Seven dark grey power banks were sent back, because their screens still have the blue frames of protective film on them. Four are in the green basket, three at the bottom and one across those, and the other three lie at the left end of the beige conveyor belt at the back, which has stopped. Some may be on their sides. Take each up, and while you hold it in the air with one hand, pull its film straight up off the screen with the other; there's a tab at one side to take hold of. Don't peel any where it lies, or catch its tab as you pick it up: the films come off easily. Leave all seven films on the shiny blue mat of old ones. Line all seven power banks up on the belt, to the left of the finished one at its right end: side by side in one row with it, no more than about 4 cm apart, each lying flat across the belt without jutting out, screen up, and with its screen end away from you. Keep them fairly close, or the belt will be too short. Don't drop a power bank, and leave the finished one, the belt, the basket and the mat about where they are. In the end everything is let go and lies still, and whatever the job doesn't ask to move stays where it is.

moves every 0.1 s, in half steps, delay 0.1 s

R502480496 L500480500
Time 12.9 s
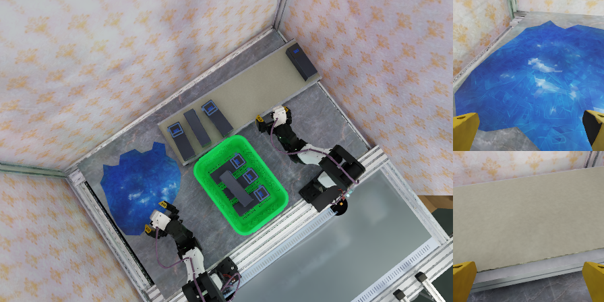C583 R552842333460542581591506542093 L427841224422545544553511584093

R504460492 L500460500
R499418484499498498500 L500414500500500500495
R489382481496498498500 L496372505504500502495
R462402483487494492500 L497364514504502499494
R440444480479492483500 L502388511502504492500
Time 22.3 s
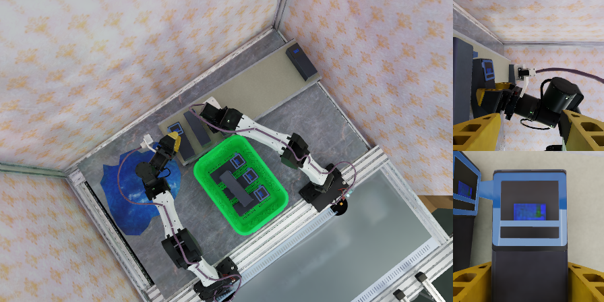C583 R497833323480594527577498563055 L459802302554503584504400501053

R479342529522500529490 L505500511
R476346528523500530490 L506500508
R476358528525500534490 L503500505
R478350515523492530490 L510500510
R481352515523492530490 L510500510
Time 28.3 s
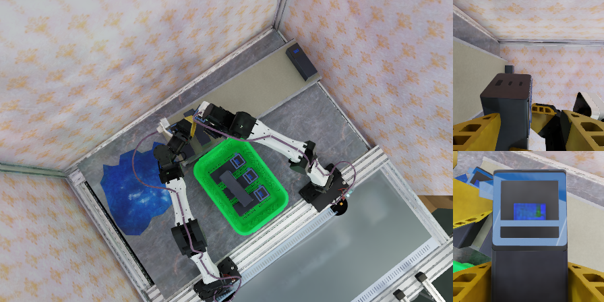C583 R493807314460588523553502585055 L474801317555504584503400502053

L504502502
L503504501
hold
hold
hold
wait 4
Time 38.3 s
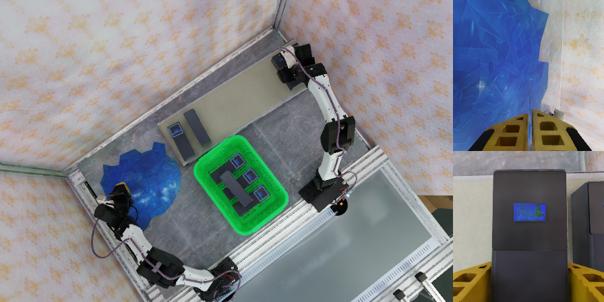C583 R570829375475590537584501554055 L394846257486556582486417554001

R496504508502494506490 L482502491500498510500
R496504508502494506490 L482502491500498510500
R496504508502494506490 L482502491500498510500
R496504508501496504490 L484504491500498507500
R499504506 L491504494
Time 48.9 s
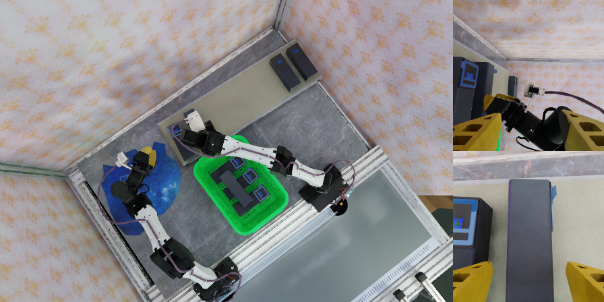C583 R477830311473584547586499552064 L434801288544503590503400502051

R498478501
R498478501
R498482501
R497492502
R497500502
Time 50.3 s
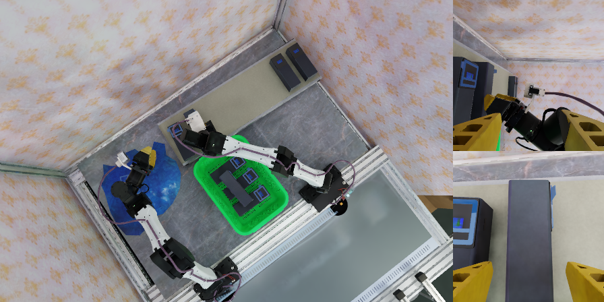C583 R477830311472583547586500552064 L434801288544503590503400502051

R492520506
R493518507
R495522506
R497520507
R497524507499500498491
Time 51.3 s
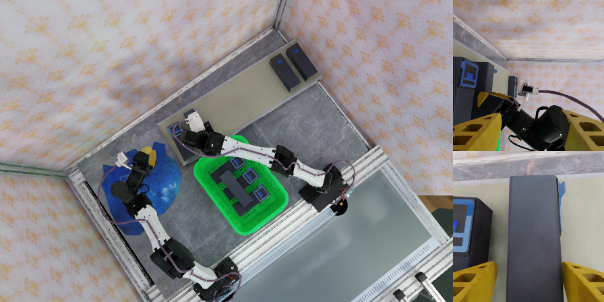C583 R475834311470582548586502551055 L434801288544503590503400502051

R502524503
R502524503
R502522503
R501520502
R500518500
R499518498
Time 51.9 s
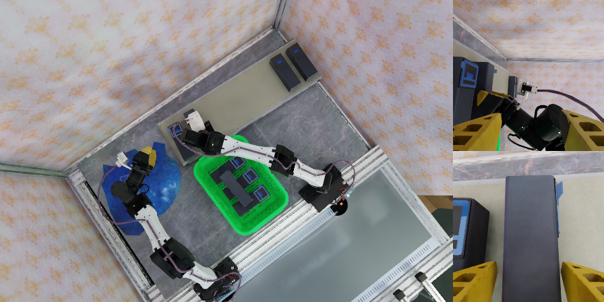C583 R475834312470582548586501551055 L434801288544503590503400502051

R499518498
R501518497
R501514497
R502508499
hold
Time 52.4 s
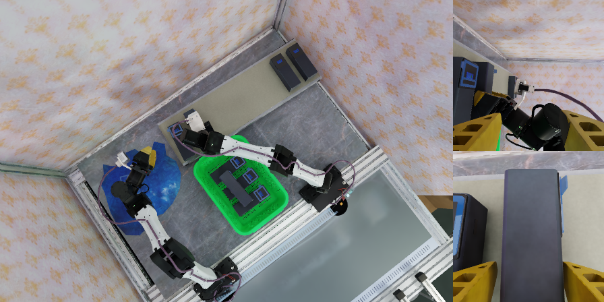C583 R475837312471583547586501551055 L434801288544503590503400502051

hold
hold
R500498500500500500460
R500500500500500500460
R497498499498498501460
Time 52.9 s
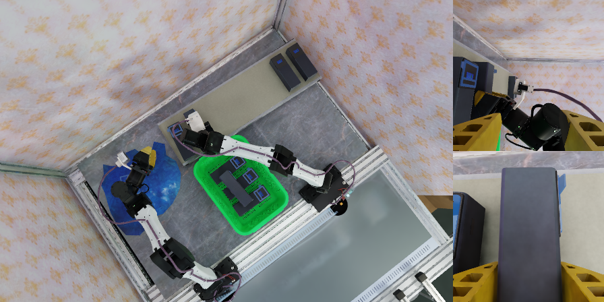C583 R476837312472583548586500551047 L434801288544503590503400502051

R498500497498498501460
R496498498498498501460
R496482498498494501490
R498464497498490501490
R496440498498486501490
R496416498500480500490
R505396504501478502490
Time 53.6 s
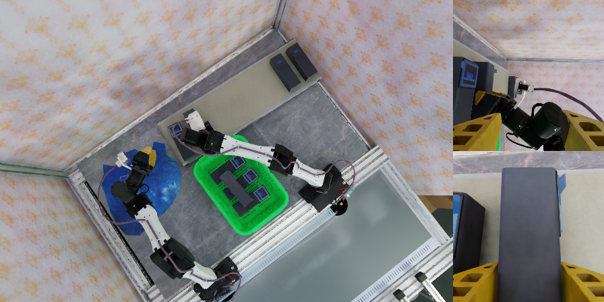C583 R476836313472584546585500553047 L434801288544503590503400502051

R513378508503478505490
R535380527506486508490
R554382541508492512490
R552384534509498513490
R567384549513504513490
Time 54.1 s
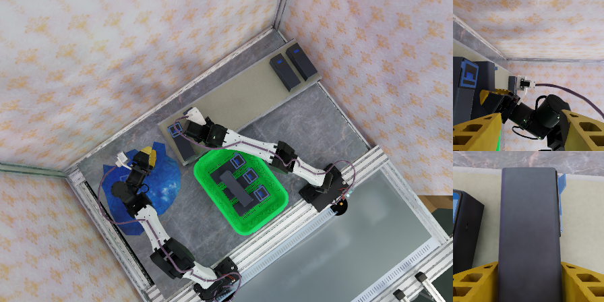C583 R478835315469587538578500563047 L434801288544503590503400502051

R584386566515514512490
R580386564515518512490
R573386561516520509490
R564384558519524506490
R559384559521526505490
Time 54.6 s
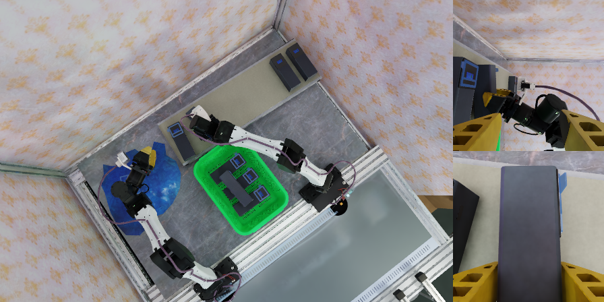C583 R481835316464587533573504568047 L434801288544503590503400502051

R559384559522526507490
R559384559520526508490
R559384559520526508490
R559384559520526508490
R559384559520526508490
R559384559520526508490
R559384559520526508490
R559384559522526507490
R559384559522528507490
R559384559520528508490
R559384559520528508490
R559384559522528507490
R559384559522528507490
R500500500500500500490
hold
R505496504
R504490507
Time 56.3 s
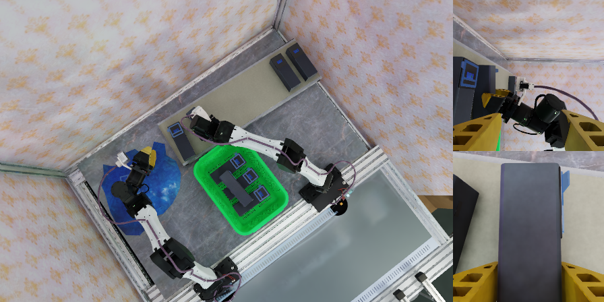C583 R482836316465588532572504569047 L434801288544503590503400502051

R504488507
R503486508
R503486508
R503472508
R503456508
R503430508
R503404508
R504380509503504505490
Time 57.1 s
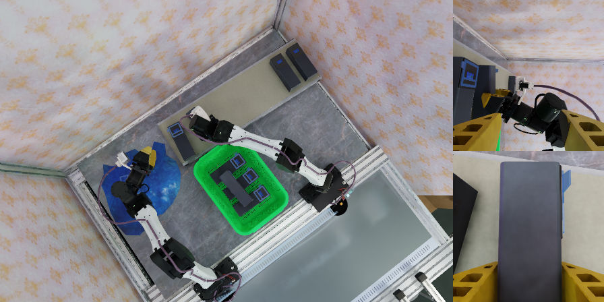C583 R482836316467589531572503569047 L434801288544503590503400502051

R504358509504504507490
R517334510508506512490
R510342510512506521490
R501352512516506528490
R503336512517506532490
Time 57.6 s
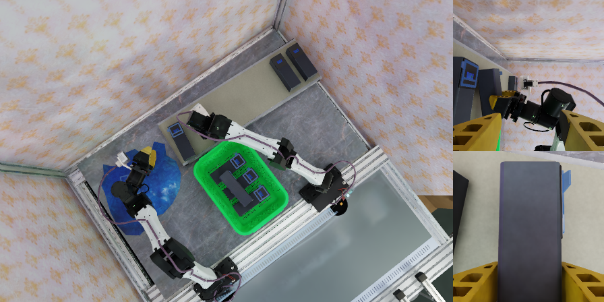C583 R486831316479594526573498568047 L434801288544503590503400502051

R495334513519506535490
R484332516521506539490
R475342520524506542490
R475354520523504540490
R491362540523510538490
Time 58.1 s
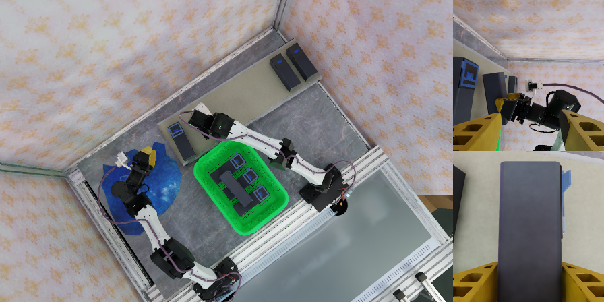C583 R489827315481595525573497568047 L434801288544503590503400502051

R491362540523510538490
R503360554525516536490
R498360547525514536490
R492360534525510536490
R496358537526510535490
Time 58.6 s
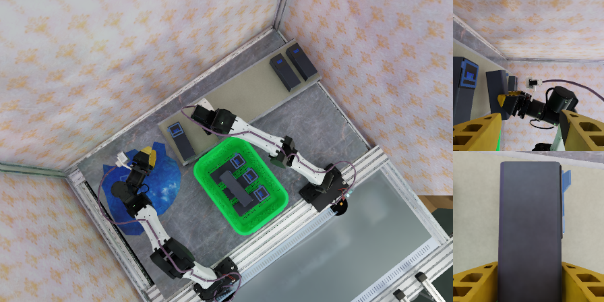C583 R491827320482595526577497564047 L434801288544503590503400502051

R491358530526508535490
R490358524526506535490
R487358521525506534490
R487358521525506534490
R487358521525506534490
R488370525525506534490
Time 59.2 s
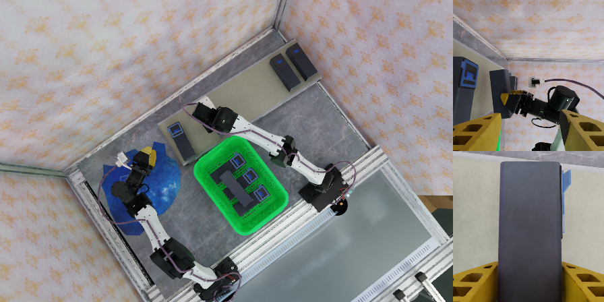C583 R492825321481594527578497563047 L434801288544503590503400502051

R500386529522508529490
R512398528520510525490
R517402529519510524490
R520402530519510524490
R512402528520508525490
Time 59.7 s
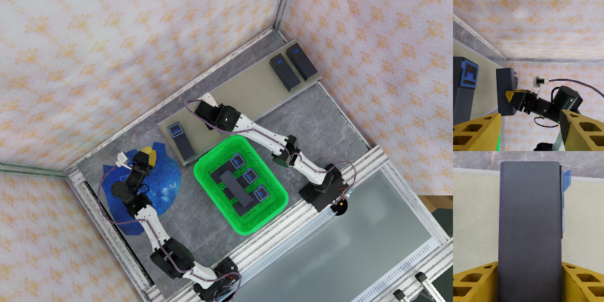C583 R494822324481593531580496560047 L434801288544503590503400502051

R504402527518506526490
R501402523518506526490
R502404521518506526490
R502406518520506525490
R503404515519504524490
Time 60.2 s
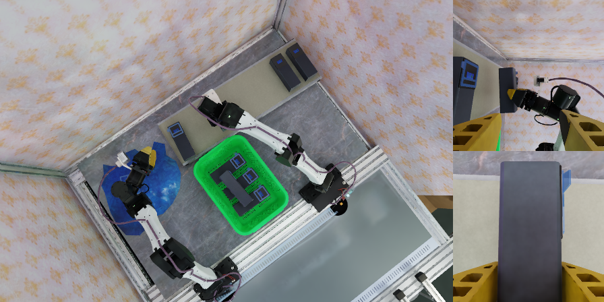C583 R497822327482593533582496557047 L434801288544503590503400502051

R497404514519504524490
R495402513517502525490
R493404512517502525490
R493402512517502525490
R493402512517502525490
R494406509517502525490
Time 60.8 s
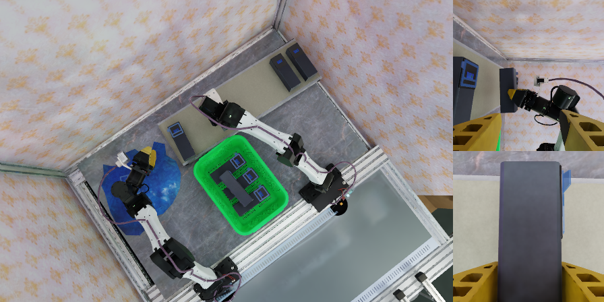C583 R497821328482592534583496556047 L434801288544503590503400502051

R494416509515502522490
R496438508511502517490
R496470505507502510490
R493500504
R492520503
